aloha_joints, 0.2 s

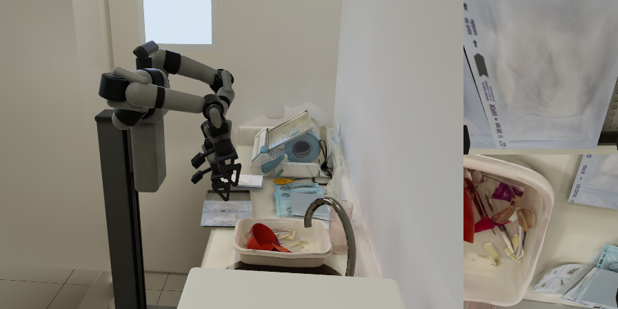R joints -50 100 -43 -130 -79 -60 -10, 335 -317 223, 25 7 -97, -25 97 1, 89. L joints -72 13 -98 -111 -41 17 -69, 296 -109 70, 27 1 -96, -4 100 0, 82. Camera 463 -1760 829, -8 94 -34, 100 9 0
[-1.249, 0.227, -1.713, -1.945, -0.719, 0.299, -1.210, 0.91, -0.867, 1.742, -0.755, -2.266, -1.382, -1.056, -0.176, 0.99]

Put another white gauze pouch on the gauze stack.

[-1.231, 0.220, -1.721, -1.922, -0.725, 0.298, -1.203, 0.92, -0.867, 1.742, -0.755, -2.266, -1.382, -1.056, -0.176, 0.99]
